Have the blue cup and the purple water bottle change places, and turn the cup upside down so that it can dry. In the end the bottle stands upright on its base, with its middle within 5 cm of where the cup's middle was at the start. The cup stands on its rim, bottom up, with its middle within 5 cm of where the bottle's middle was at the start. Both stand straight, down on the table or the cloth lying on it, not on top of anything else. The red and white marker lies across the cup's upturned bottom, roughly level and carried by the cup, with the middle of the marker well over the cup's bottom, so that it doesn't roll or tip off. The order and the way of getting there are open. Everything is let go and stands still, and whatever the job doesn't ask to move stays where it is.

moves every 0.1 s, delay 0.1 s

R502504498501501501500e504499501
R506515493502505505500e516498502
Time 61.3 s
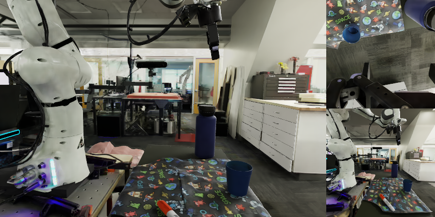C507 R544480418521598506521489597088e411409397

R513531484505511510500e534497502
R520550475509518516500e555497500
R525568467513524522500e577500495
R529581462517530527500e595505485
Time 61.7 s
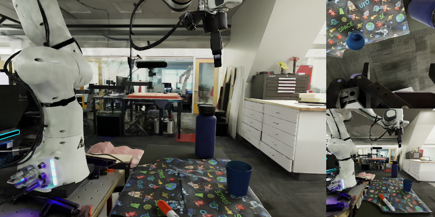C507 R546490412513599508532488594088e418409397

R529589458521534531500e606514471
R528594457525537533500e610525455
R525594455528539533500e606537440
R521591457532541532500e596549426
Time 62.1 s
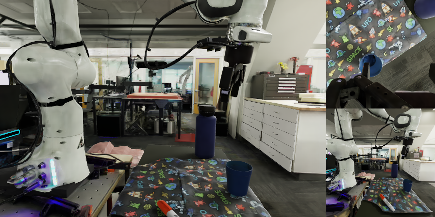C507 R550517398491596525564486576088e443412390

R518584460535541531500e582558413
R517573464536539527500e564565409
R517559471533535523500e546566415
R517543479530530519500e530561426
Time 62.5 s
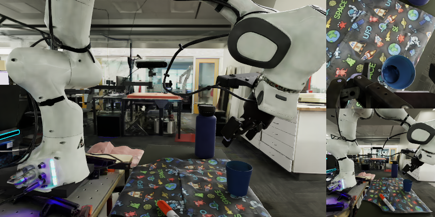C507 R551545383482579559591491540088e465425370

R517527486525524515500e518551442
R516512493518517511500e510537461
R514500499511510507500e505522478
R512491503506505504500
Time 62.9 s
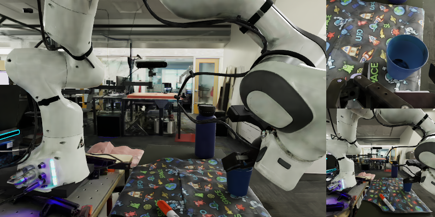C507 R553558377488561578599498517088e471439352

R510487505504503503500
R508487505503502502500
R506489503502502502500
R504491502502502502500
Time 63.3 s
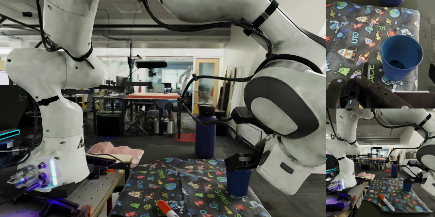C507 R555557378489559580599499515088e472442351

R503493501502502502500
R501495500
R500497500
hold
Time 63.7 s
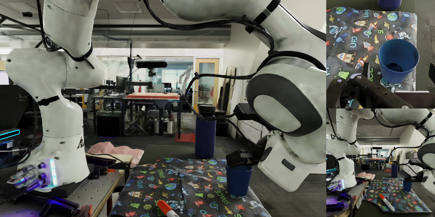C507 R555555378489558581599500513088e472442351

hold
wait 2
R501509507
R503517514
R502525520
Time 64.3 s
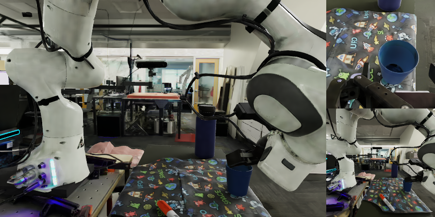C507 R555555378489557581599500513088e472442350

R502529522
R501529521
R501522514
R500518511497500499500
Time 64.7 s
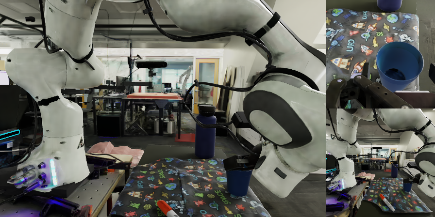C507 R556561384488555583599501513088e474445350

R500516508497500498500
R500515508497500498500
R500516509497500498500
R500516509497500498500
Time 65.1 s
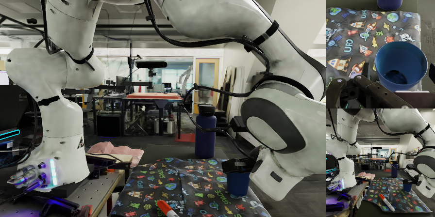C507 R555563386488555583599502513088e475446350

R499516509497500498500
R499516508497500498500
R499514506497500498500
R500511504497500497500
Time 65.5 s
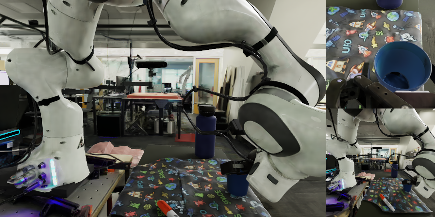C507 R555566388488555583599502513088e476447350

R500509503497500497500
R500508502497500497500
R500508502497499497500
R499508502497499497500
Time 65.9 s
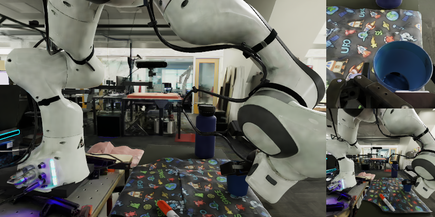C507 R555567389489555583599502512088e476447350

R499506502497499497500
R498504501
R498501500
R498499498
